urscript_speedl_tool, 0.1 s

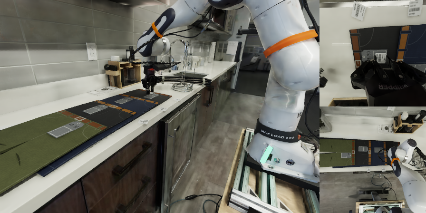R -51 281 945, 3 100 -1, -55 1 -84, 39. Camera 523, 1 37 93, 100 -3 0

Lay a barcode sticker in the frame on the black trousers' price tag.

speedl(in_tool([0.000, 0.000, 0.032, 0.00, 0.00, 0.00]), a=5)
rq_move(173)
